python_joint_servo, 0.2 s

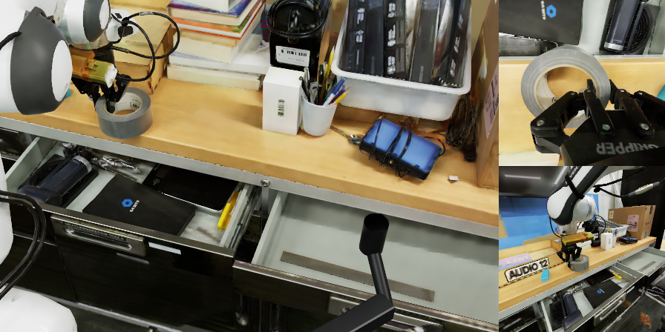R joints 4 15 12 -110 -4 125 17, 588 157 371, -2 1 -100, 0 100 1, 22. Camera -283 -451 1204, 67 22 -70, 31 -95 0
arm.servo_j([0.061, 0.256, 0.209, -1.925, -0.072, 2.185, 0.298])
arm.gripper.move(0.022)

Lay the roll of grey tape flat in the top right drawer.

arm.servo_j([0.064, 0.231, 0.206, -1.950, -0.088, 2.204, 0.302])
arm.gripper.move(0.000)
